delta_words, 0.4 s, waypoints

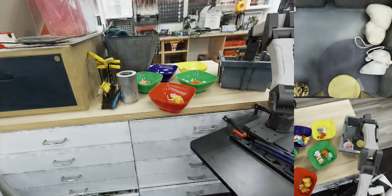R 595 337 857, 6 98 21, 94 1 -34, 74. Camera 386, -3 48 88, 100 6 0

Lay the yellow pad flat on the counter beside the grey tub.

R right 7 down 26 away 7 tipnear 1 ccw 1
